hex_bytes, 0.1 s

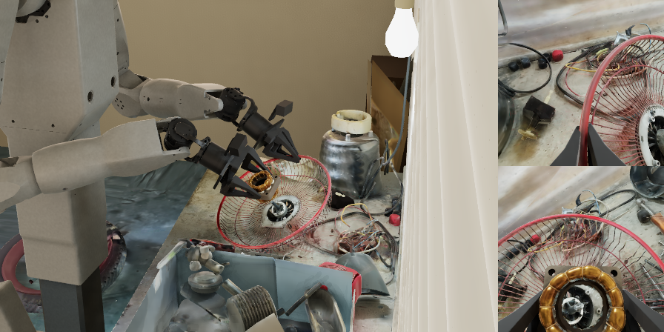R 28 748 1635, 87 46 -20, -41 45 -79, 62. L 111 748 1787, 75 49 -43, -50 1 -87, 6. Camera 891, 0 39 92, 100 0 0

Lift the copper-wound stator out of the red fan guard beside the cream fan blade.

7FD7F77F87FE7F77F5C45800800800800800800FFF
